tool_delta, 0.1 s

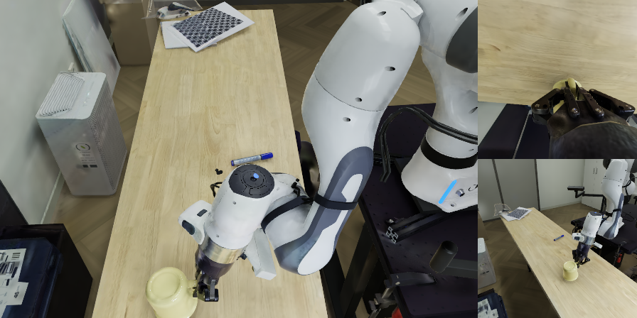R -86 804 409, -31 95 -5, 15 0 -99, 16. Camera 877, 0 71 70, 100 0 0

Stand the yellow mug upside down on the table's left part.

R520503514502486503484
